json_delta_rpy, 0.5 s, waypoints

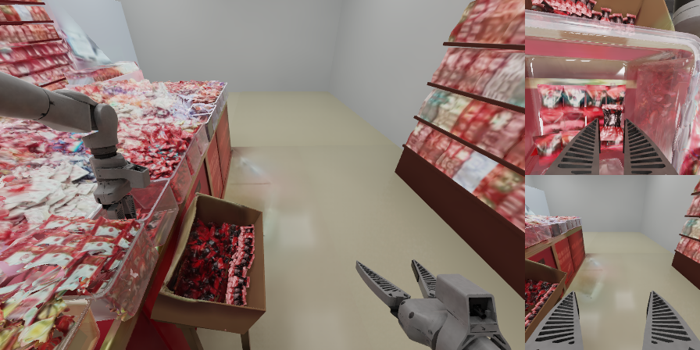R 340 -260 103, 93 1 -37, 2 -100 1, 119. L 500 444 49, -19 0 -98, -98 -4 19, 40. Base. Camera 46 28 550, 83 0 -55, 0 -100 0

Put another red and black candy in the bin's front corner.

{"right": {"position": {"x": 0.0, "y": 0.0, "z": -0.2}}, "left": {"position": {"x": 30.6, "y": -127.3, "z": 149.8}, "rotation": {"roll": 0.1, "pitch": -16.0, "yaw": -0.3}, "grip": 0.34}, "base": {"forward": 0.1, "left": 0.0, "turn_left": 0.0}}
